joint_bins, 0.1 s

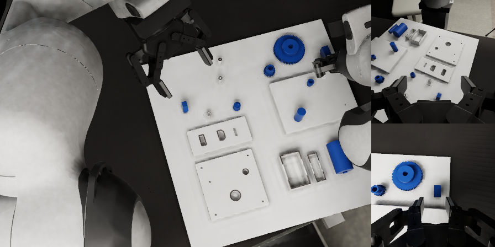R joints -31 22 1 -155 -30 202 -39, 447 -406 45, 43 -3 -90, -9 -100 -1, 36. L joints -19 52 -9 -68 -23 84 98, 496 -123 138, -69 -21 -69, -27 96 -2, 85. Camera 168 33 1017, 28 -13 -95, -42 -91 0

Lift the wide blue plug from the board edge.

128 129 127 128 128 129 128 111 129 128 127 128 129 128 128 255
